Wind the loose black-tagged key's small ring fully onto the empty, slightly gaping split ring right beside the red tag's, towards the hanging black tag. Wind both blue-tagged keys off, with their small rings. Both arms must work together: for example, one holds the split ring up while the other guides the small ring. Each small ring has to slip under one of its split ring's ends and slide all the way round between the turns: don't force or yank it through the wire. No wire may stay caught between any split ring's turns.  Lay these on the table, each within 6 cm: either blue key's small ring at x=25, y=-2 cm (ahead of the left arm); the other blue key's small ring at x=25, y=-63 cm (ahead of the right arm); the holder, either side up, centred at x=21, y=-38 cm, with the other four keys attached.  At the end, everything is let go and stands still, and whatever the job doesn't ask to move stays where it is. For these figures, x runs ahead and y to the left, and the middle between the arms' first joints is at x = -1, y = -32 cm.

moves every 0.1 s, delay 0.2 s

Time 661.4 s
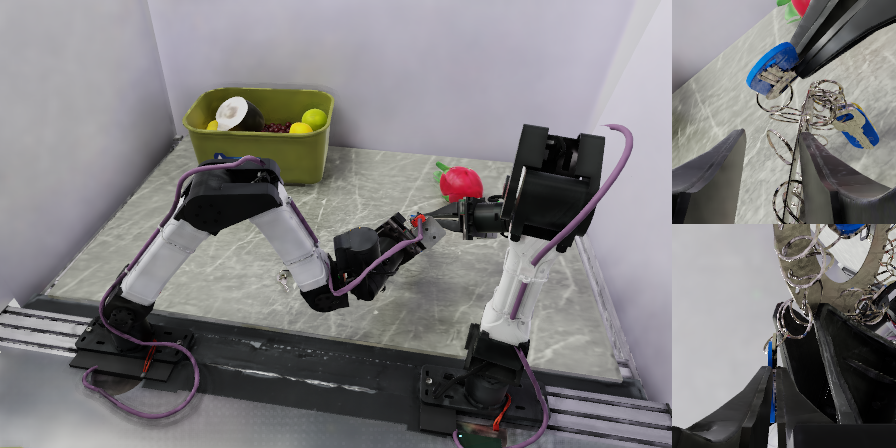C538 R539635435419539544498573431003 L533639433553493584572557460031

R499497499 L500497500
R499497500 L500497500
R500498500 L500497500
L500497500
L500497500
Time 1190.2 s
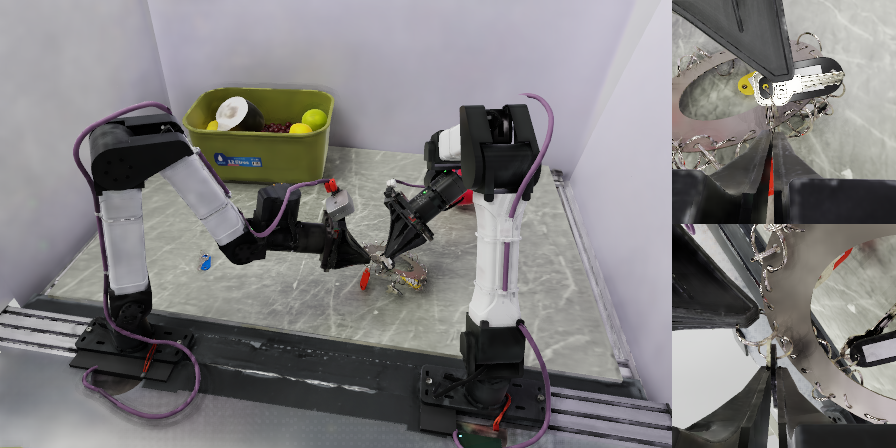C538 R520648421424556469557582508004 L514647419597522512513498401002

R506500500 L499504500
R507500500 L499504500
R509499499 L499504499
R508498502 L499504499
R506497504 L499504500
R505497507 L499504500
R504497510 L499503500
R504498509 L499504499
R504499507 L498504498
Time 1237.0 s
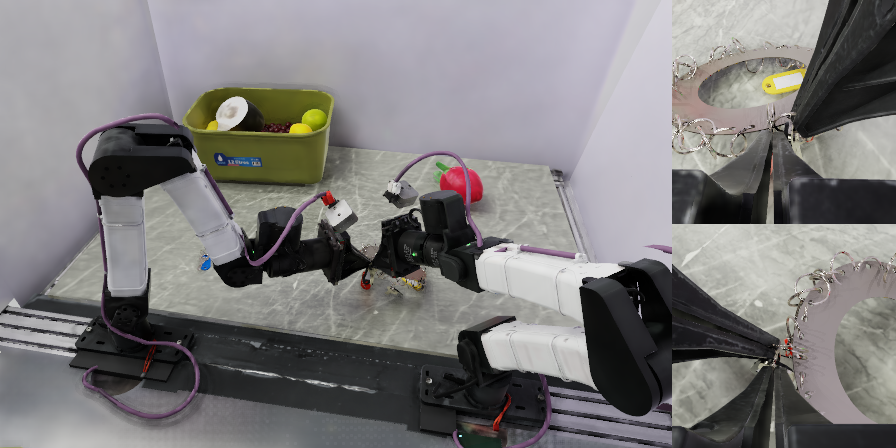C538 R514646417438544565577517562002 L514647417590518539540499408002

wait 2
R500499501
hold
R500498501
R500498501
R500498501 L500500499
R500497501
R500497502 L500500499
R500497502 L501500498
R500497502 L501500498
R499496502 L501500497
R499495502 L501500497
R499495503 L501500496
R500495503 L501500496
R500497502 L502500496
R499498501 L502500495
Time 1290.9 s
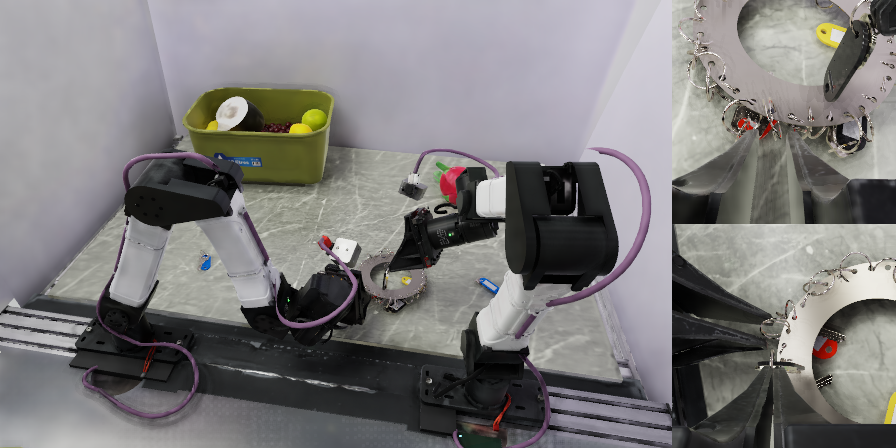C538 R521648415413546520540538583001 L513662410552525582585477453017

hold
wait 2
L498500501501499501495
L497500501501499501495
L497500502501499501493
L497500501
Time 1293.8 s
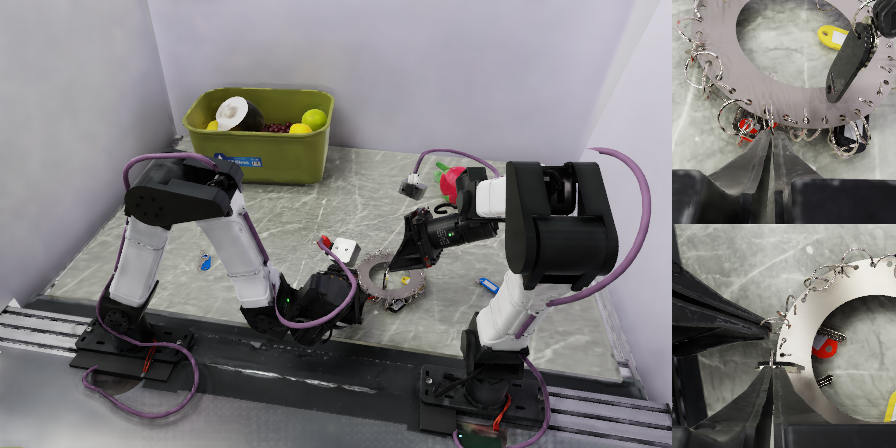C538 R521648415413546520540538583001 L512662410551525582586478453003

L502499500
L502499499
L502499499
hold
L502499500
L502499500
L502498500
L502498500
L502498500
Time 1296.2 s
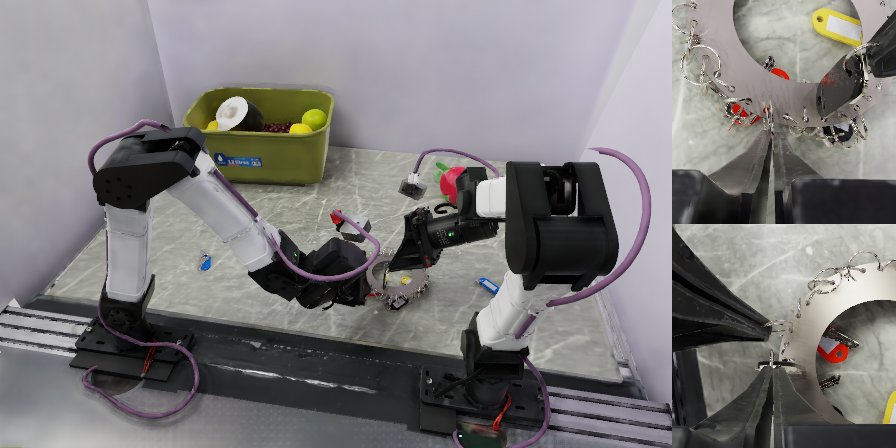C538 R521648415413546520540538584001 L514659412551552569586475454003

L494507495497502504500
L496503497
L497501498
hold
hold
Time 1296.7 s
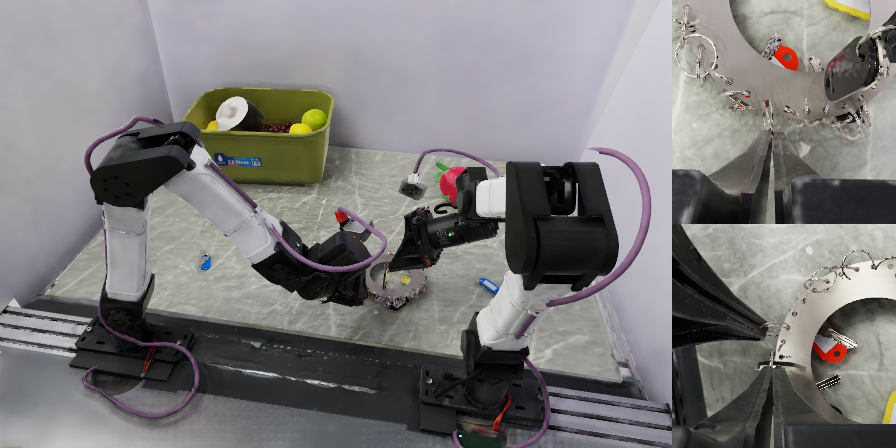C538 R521648415413546520540538584001 L513661410550557565586477454003

hold
hold
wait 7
L500500501501500499514
L500500501500500499508
L500500501500500500506
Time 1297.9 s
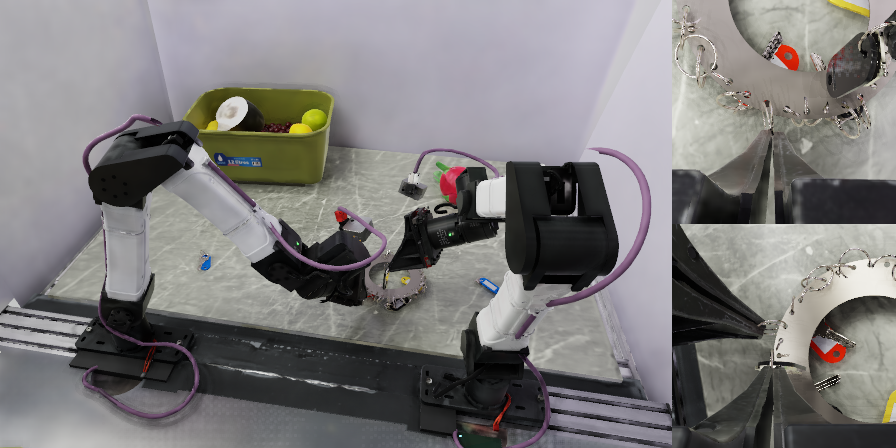C538 R521648415413546520540538584001 L513661410550558564586477453004

hold
hold
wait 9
L500501499507498496500
L500502499514496492500
L499503499520494490500
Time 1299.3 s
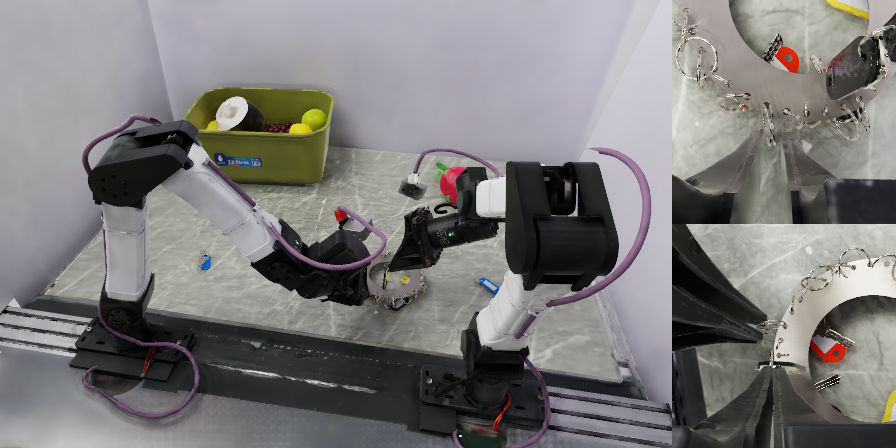C538 R521648415413546520540538584001 L513661410551557564585477454011

L499504499525493489500
L500504500526492489500
L499500504527490487500
L499495505520492490500
L499491504514493492500
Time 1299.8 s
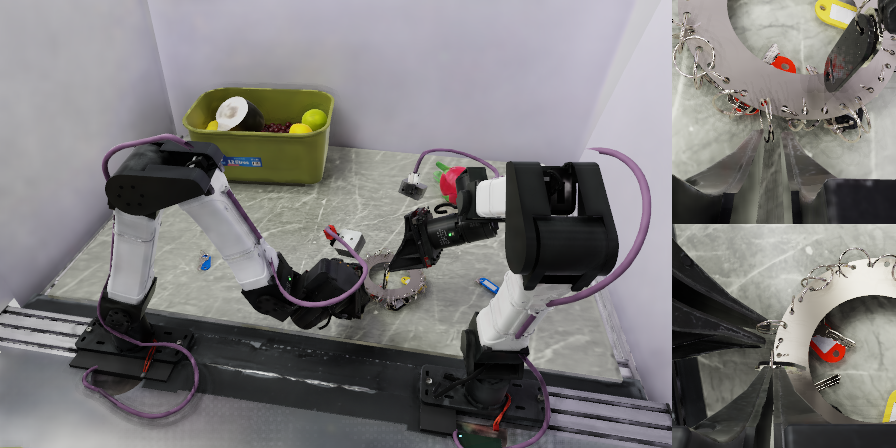C538 R521648415413546520540538584001 L513663410554536576584476452011

L498490503508495495500
L498495501505497498500
L496503498503498502500
L495508498503499504500
L495509497502499504500
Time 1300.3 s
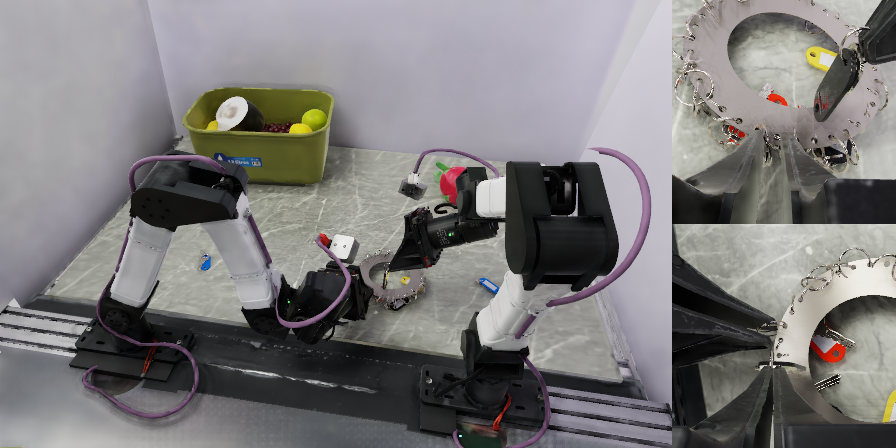C538 R521648415413546520540538584001 L514659411552520583584473454011

L496509498502500504500
L497505499
L498502500
hold
hold
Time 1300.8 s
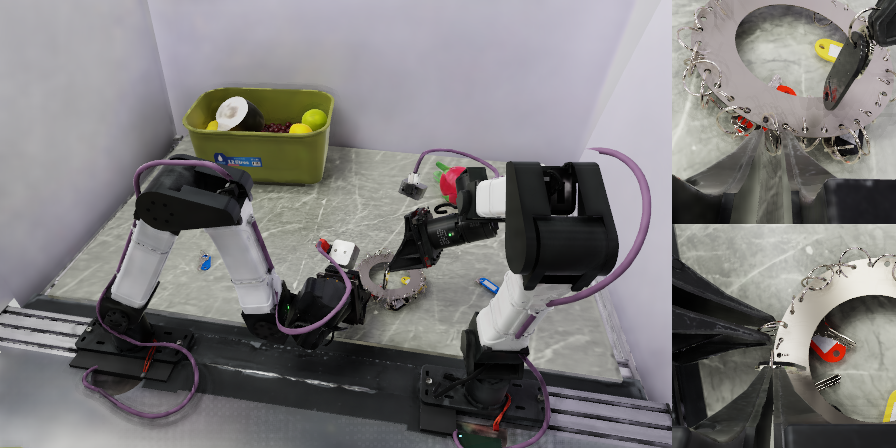C538 R521648415413546520540538583001 L513661411551519584586477454011

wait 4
L500500499502503505500
L500501497505506510500
L500501496507509514500
L501500495508511517500
L503498494506509512500
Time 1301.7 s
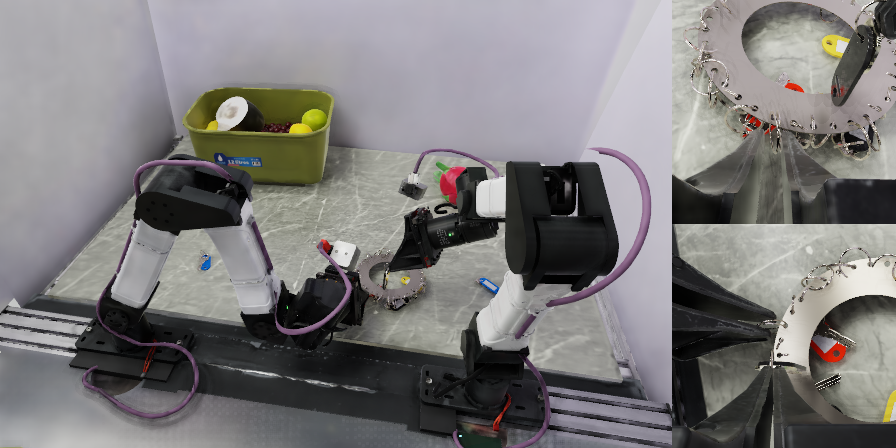C538 R521648415413546520540538583001 L512662411551520584586483452011

L505496495504507507500
L505495495501505503500
L505494496500504501500
L505494496499504500500
L505494497499503499500
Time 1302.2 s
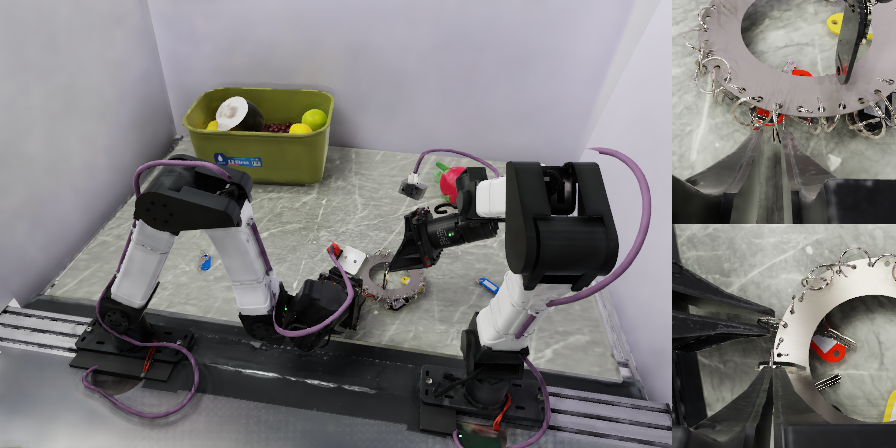C538 R521648415413546520540538583001 L511663410553521582584498446011

L505494497499503499500
L503494498
L502495499
L501498500
hold
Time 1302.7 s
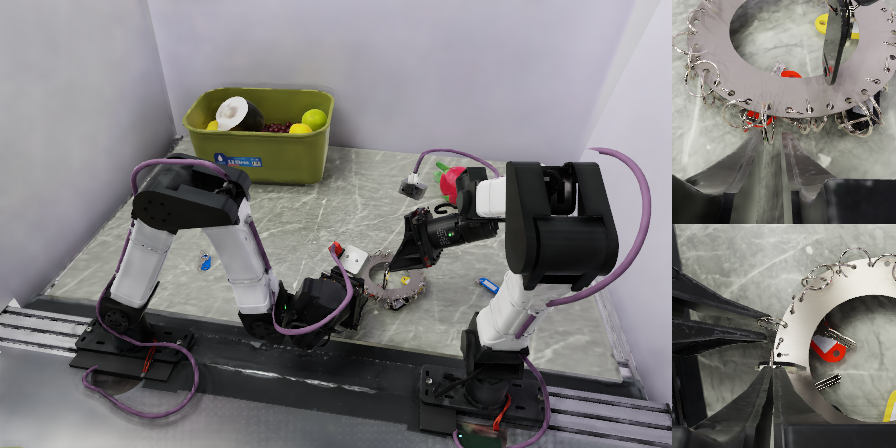C538 R521648415413546520540538583001 L512662409555521580583497444011

L499502501
L499502501
L499502501
hold
hold
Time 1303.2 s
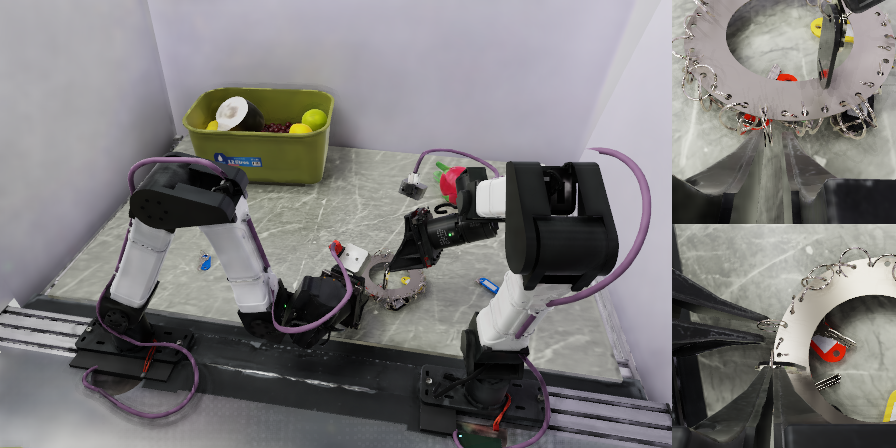C538 R521648415413546520540538583001 L512662409556522580582497443011

hold
L499502501
L498504501
L498504501
L498503500
L500502500
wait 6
L500502500
L499502500
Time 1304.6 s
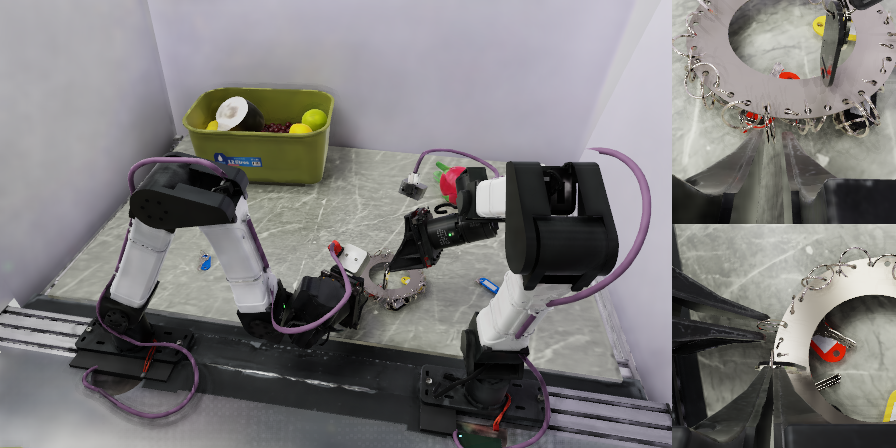C538 R521648415413546520540538583001 L512662409556522580582497443011

hold
hold
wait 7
L500501500500500500495
L500501501500500500495
L500500500500500500495
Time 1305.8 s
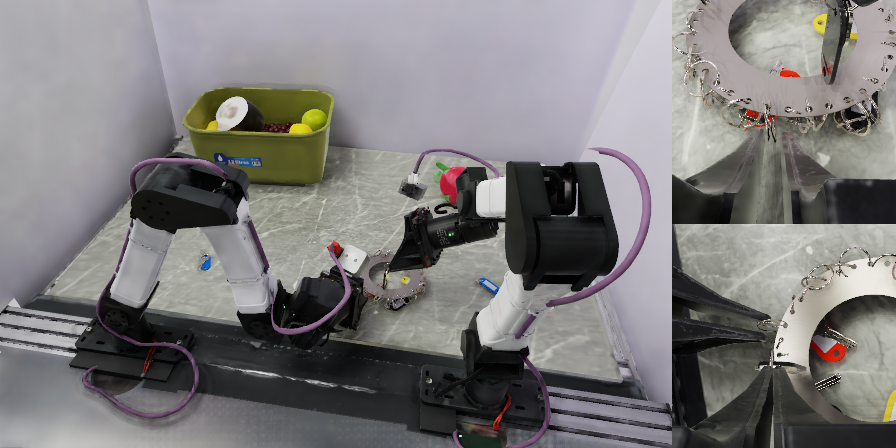C538 R521648415413546520540538583001 L512662409556522580582497443010

hold
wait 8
R499498499503504499500
R497496497506509498500
R497493496510514497500 L501496503501503500500
R496489500513516496500 L502491505501507500500
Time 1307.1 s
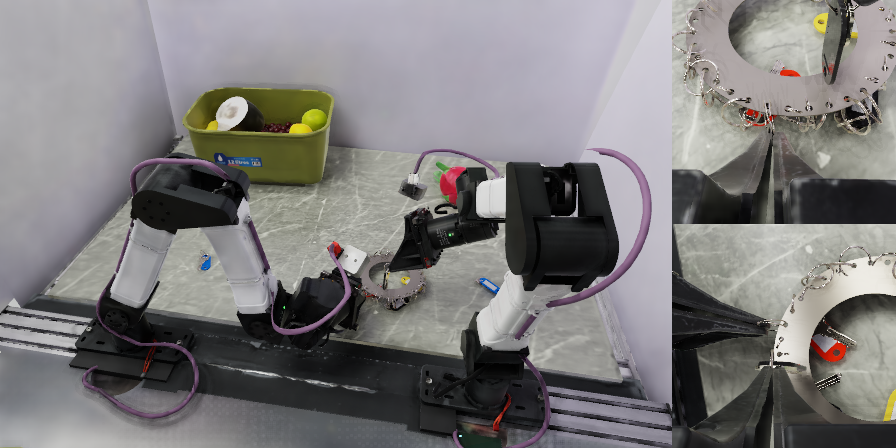C538 R521649414414547523542538582001 L512662409556522580582497443003

R496488505513518496500 L503487506501511499500
R497489507512519497500 L505482507501513498500
R498491507511520497500 L508474508501514495500
R499490507511521497500 L511470507501515494500
R499492510510521496500 L513468506501515493500
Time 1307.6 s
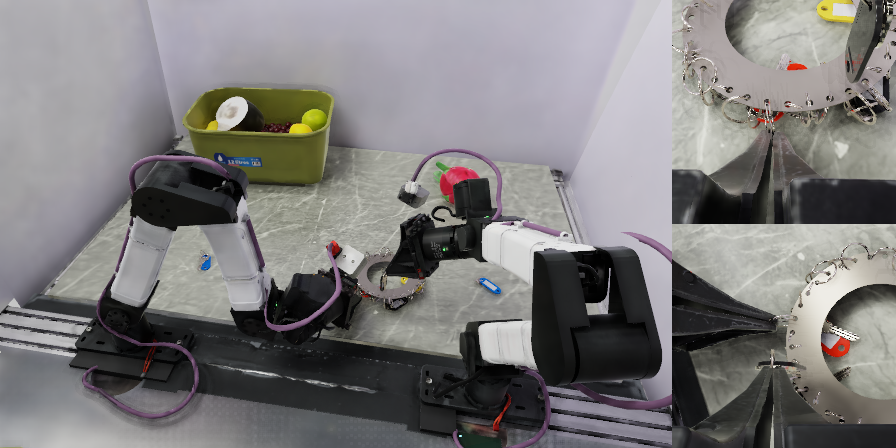C538 R519646410421546541555524580001 L510664411561524575577502436003

R500494512509521496500 L513468505501516493500
R502496514508522496500 L513468504501516493500
R503498515508522496500 L512468504501516493500
R503495516510522496500 L512467504501516493500
R503493517511522496500 L512467504501517492500
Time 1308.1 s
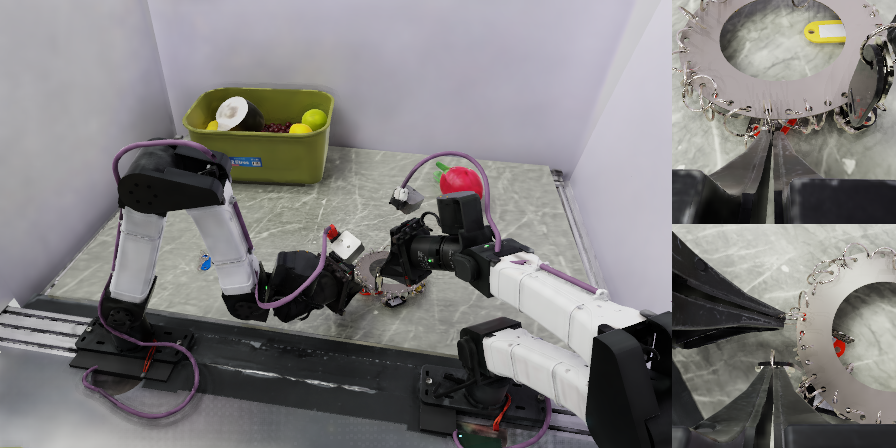C538 R517645409432546557569513572001 L511659414572524565567502425003

R503491517511522497500 L511468503501516493500
R504489518511521498500 L511471501501515493500
R505488518511520499499 L510473500502514494500
R505489517510519500500 L509475499502513495500
R503489515510517500500 L507476500502512495500
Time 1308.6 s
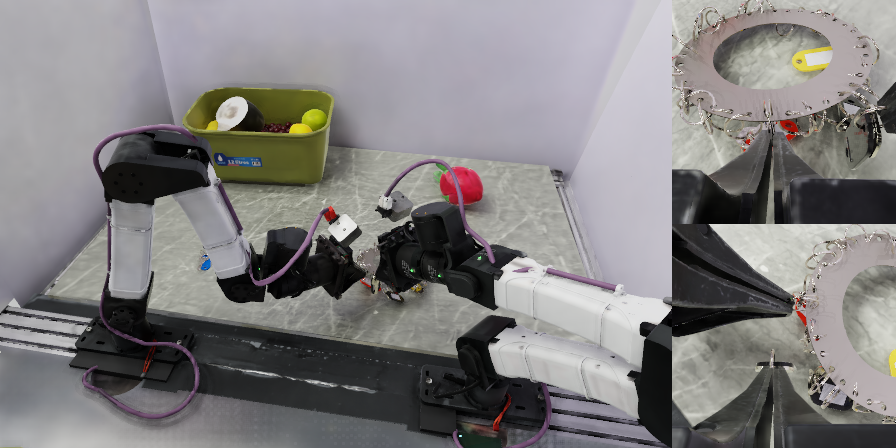C538 R515646409445547569579502561001 L512653417581522554555500417003

R502488514510516501499 L506476501501512495500
R502487514509514502500 L505478501501509495500
R502486513508512504500 L505481500501507496500
R502486513507509505500 L505483498501505496500
R500485511507507506499 L504484498501504496500
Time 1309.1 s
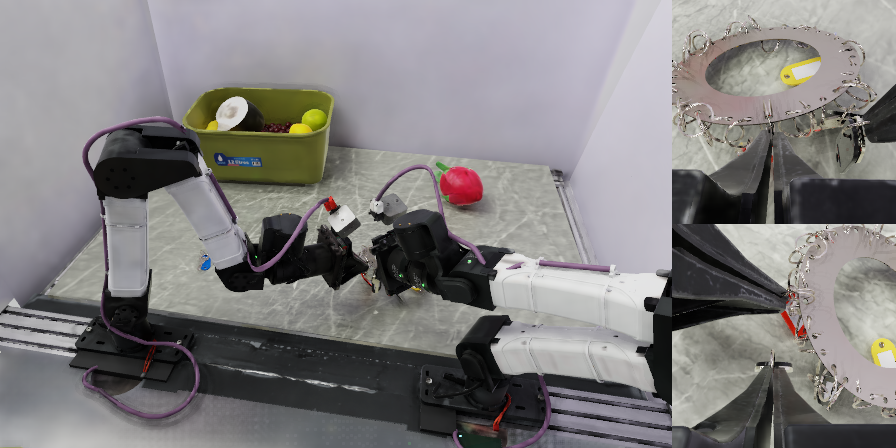C538 R516647410456547577585494552001 L513650418587521545546500411003

R498486509506505506500 L504483499501503495500
R498487509506505505500 L504482500501502495500
R498489507505503505500 L503483501501501495500
R498492505503502503500 L502488501500501496500
R498496502 L502493501
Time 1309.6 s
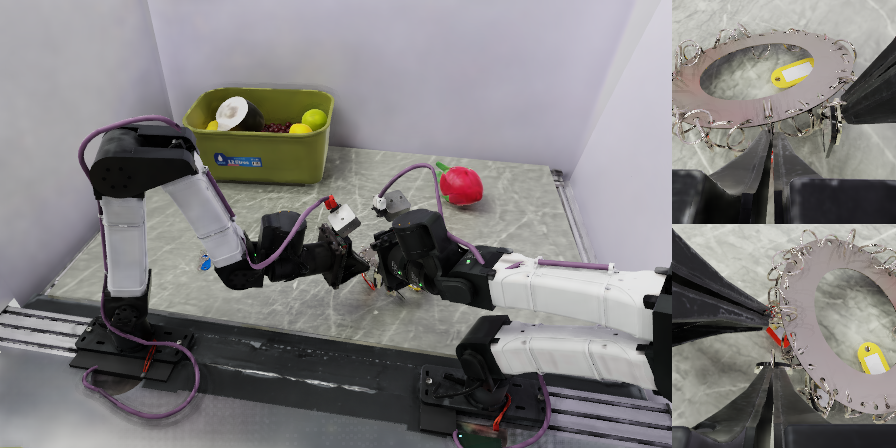C538 R517645413460543581588495547001 L514649417588520542543500410002

L502497501
L502498500
L501498500
L501498501
L501498501
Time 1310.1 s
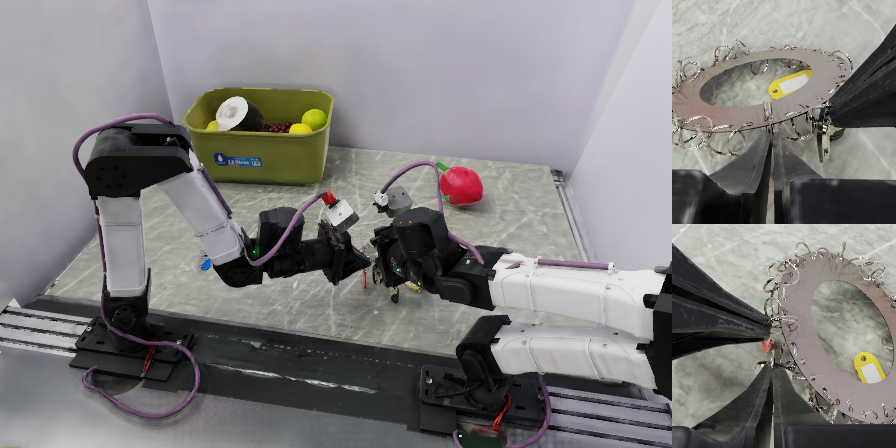C538 R516643414461540583589496545001 L514647417589519541542499409002

L501498500
L501498500
L501498501
L501498501
L501498500
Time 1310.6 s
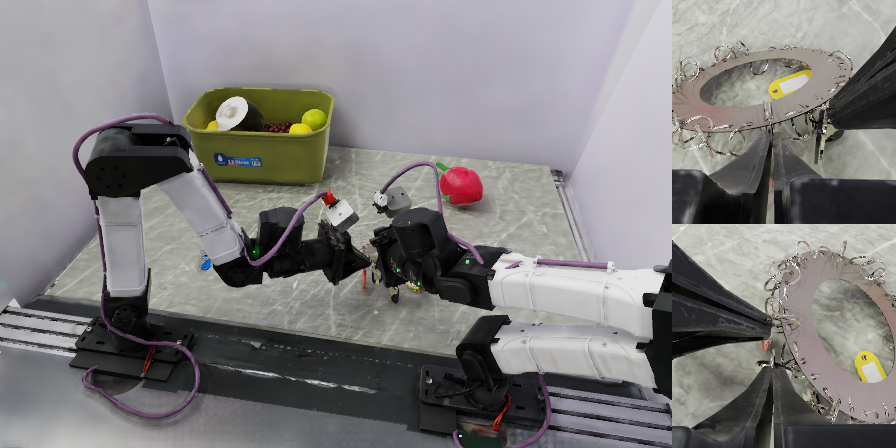C538 R516643414461540583589496545001 L514647417589519541542499409002

hold
R499500502 L501498501
R497500504
R496500505
R494497507
R492493509503499503500
R491490510503499504500
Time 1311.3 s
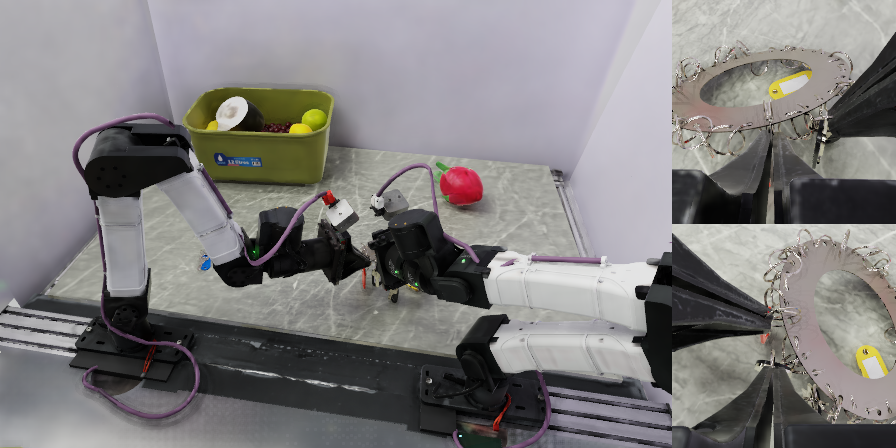C538 R516646414462544581589494545001 L514647417589518541542499409002

R493489509504499504500
R495489508503500504500
R496488506504500503500
R497489506503500503500
R497490505503500502499
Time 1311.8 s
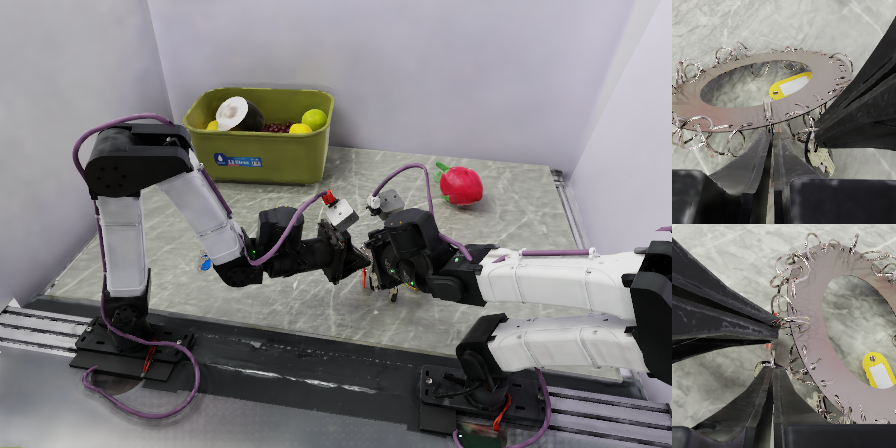C538 R515647415461544581589495546001 L514647417589518541542499409002

R497490505503500502499
R497491505503500502500
R499493504
R500497502
hold
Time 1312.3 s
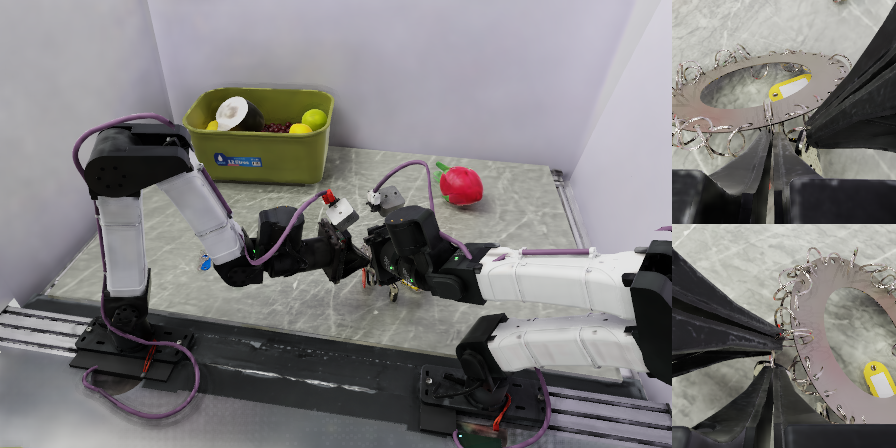C538 R514644416460541582589496545001 L514646417589518542542499409002

hold
hold
hold
hold
R500497501
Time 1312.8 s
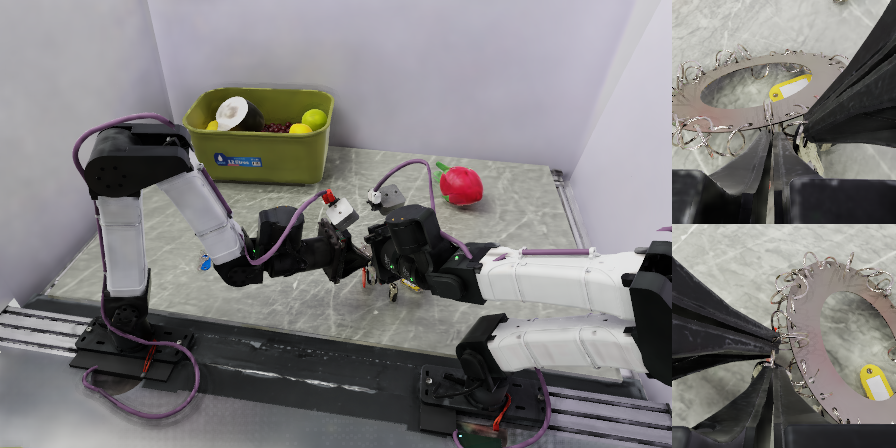C538 R514644416460541582589495545001 L514646418589518542542499409002

R501495502
R500496503
R500497503
R501502501
R501503500
R502503500
R502503500
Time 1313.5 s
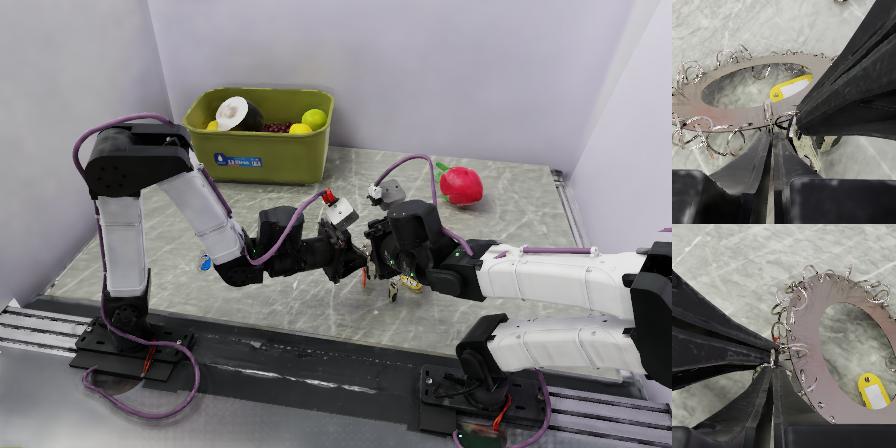C538 R514642417460539583589496545001 L514646418589518542543499410002

R502503500
R501503499
R501503499
R501502499
R501502499
R501502499
R501502499
R501502499
R501502499
R501502499
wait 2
